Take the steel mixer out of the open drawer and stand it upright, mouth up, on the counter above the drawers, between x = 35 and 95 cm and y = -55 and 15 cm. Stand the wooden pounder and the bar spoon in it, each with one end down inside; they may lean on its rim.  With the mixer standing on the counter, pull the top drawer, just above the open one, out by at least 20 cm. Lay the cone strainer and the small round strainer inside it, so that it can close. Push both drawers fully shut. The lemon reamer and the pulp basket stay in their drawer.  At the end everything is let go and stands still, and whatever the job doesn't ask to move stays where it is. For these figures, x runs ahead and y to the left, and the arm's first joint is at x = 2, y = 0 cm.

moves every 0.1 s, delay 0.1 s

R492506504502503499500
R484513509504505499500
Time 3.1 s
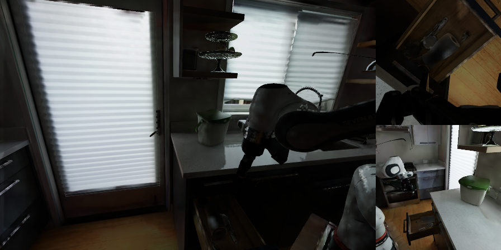C517 R557592379497598520441515420088e657501302

R468525518508510498500
R455535528511514497500
R448544534512517497500
R444550536510519498500
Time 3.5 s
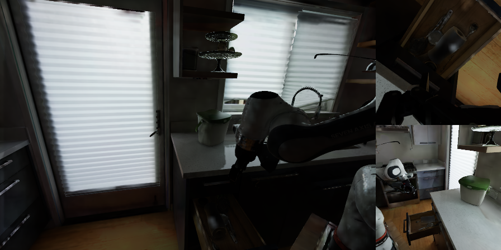C517 R551598383501596529434522428088e647497305

R448557536507520501500
R454562536505520504500
R464566535502520507500
R472569534500519510500
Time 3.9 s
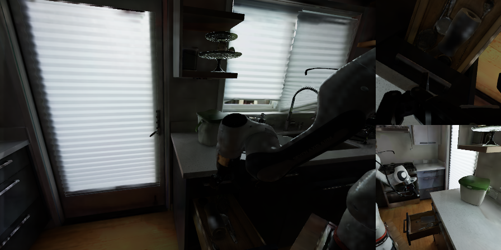C517 R541614393509592539423531445088e625492319

R482571532498519513500
R488572530496518516500
R494573528495518517500
R498574528495518518500
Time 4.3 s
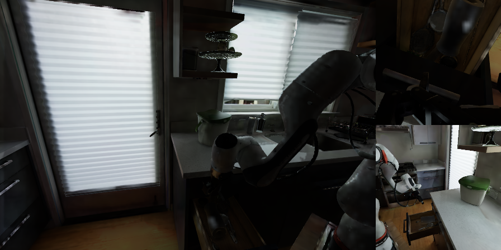C517 R539633403506591540411523460088e614494344

R502574528495518518500
R503575528494517518500
R502566524495515516500
R499558520495513513500
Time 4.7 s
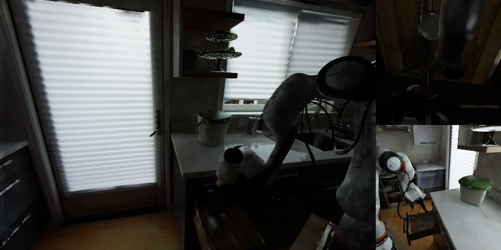C517 R543653411497593537403507475088e610502367

R495543515497509510500
R491531511498507509500
R490517507499504507500
R491508505499502505500
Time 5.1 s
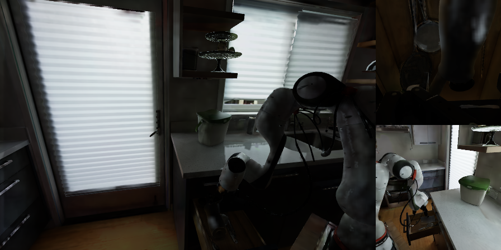C517 R545666415493593535401498485088e608511381

R492502504500501503500
R493499503
R494499503
R495499502
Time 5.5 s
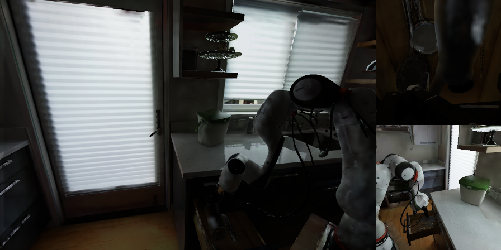C517 R544668416492593535401497486088e608512383

R496500502
R498500501
hold
hold
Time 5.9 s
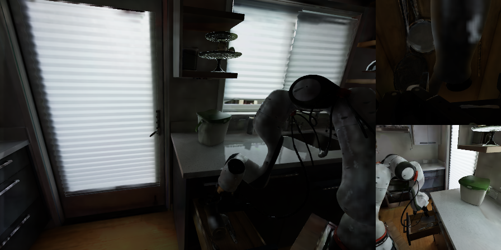C517 R543668416491593535401495486088e607513382

hold
R500505502
R499510504
R498519507
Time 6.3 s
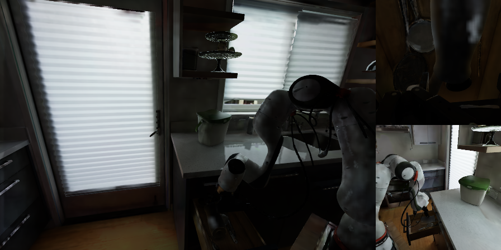C517 R543668416490593535401495486088e607513383

R497527510
R497533512
R496536514
R496538515
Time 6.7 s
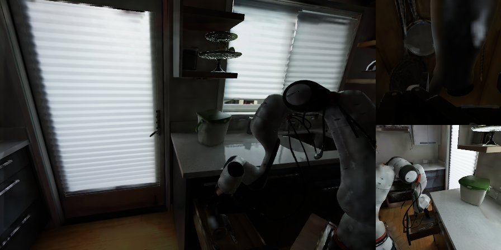C517 R542674419490593534401494486088e605518387

R495539516
R494534515
R494530514
R495523512
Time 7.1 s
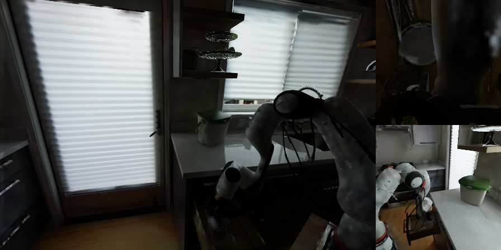C517 R542684422490594533401494486088e604526394

R495517511
R496512509
R497508508
R498506507
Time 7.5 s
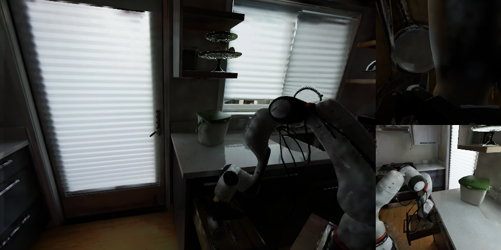C517 R541690423489594533401494486088e603532397

R499504507
R499502506
R500501506
R500500505
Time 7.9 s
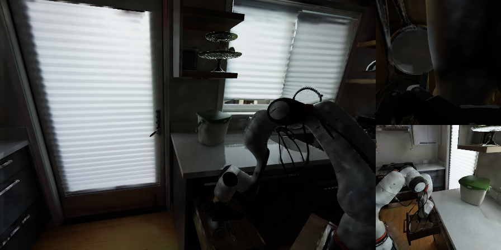C517 R541691424489594533401494485088e602533398

R500499505
R500499504502501499460
R500499503502500499460
R499499502501500499460
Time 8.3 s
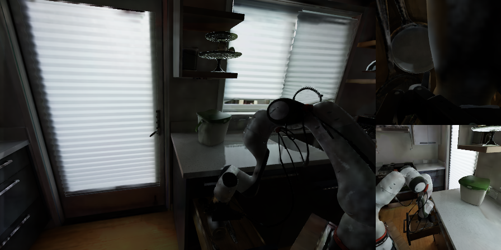C517 R541691425490594534401494486079e602534398

R499499501501500500460
R500499500500500500460
R500499500500500500460
R500499500500500500460
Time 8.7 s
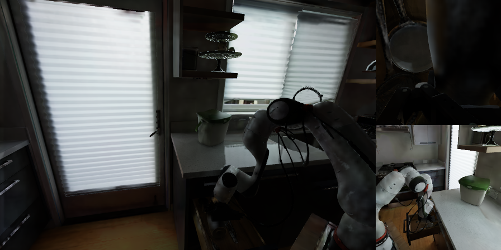C517 R541691425490593534401495486073e602534398

hold
hold
hold
hold
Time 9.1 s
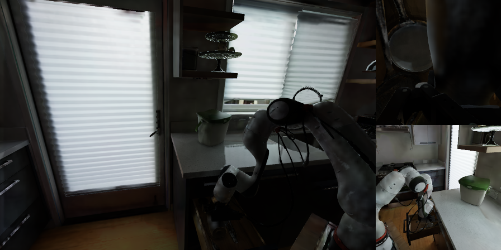C517 R540691425490593535401495486073e602534398

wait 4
R501497498
R501494496
R502490492
R504485487498500500490
R506483480496500499490
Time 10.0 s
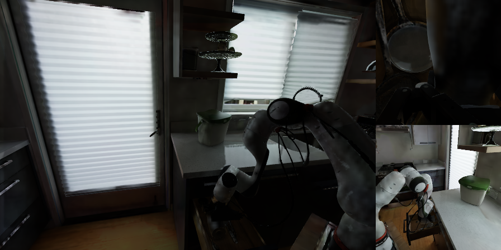C517 R540691425490593534401494486073e602533398

R508481475493500498490
R510481469488500498490
R510481465483499497490
R510482464479499497490
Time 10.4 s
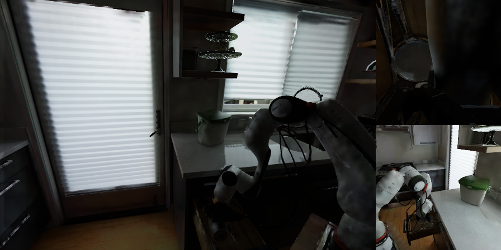C517 R541689418492596528401495488073e603531397

R510483465477498498490
R509484470478498499490
R507484474479498500490
R506477481484498501490
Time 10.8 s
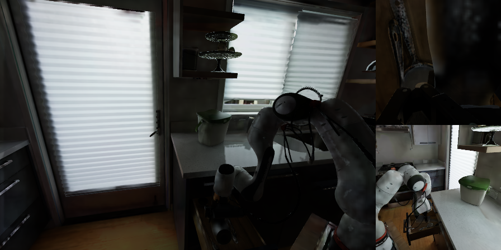C517 R544687408497600506401497489073e607529397

R505471486489498501490
R506463487494499500490
R507455487496499499490
R508456488498499498490
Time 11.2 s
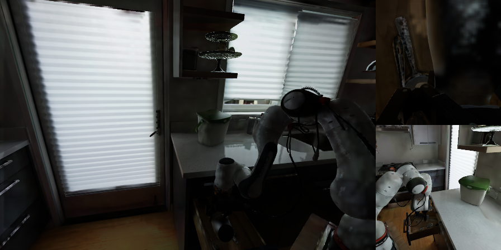C517 R543681404494600493401494489073e616526398

R510461491
R511473495
R511484497
R509491499
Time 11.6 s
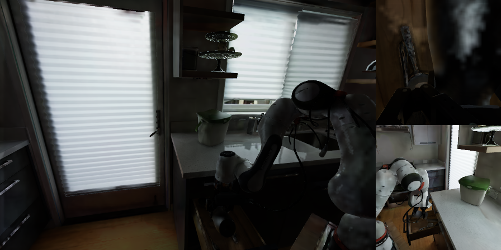C517 R544672401495600492401494489073e620519394

R507494500
R505495500
R504495501
R503495501
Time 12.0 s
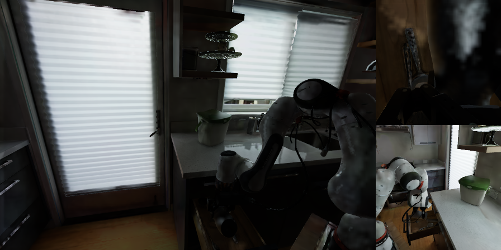C517 R545671401496600491401495489073e620518392

R502496502
R501497501
hold
hold
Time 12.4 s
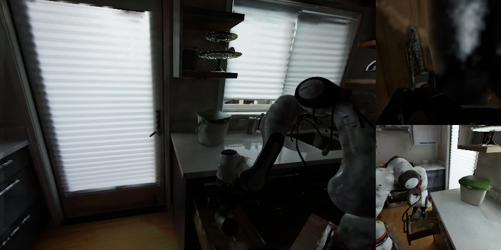C517 R546670401497600492401496488073e620516391

R498501499
R498501499
R498501499
R498501499
R498501500
R498501500
R498501500
R498501500
R498501501
R499501501
R499501501
R499501501
R499501501
R499501501
R496498500503500498490
R492494498507501495490
R487486496515502491490
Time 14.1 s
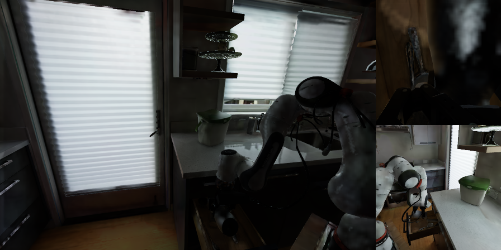C517 R545670400497600492401496488073e618516390

R484479495523502486490
R484469498530502483490
R483461502533502483490
R483452509536502486490
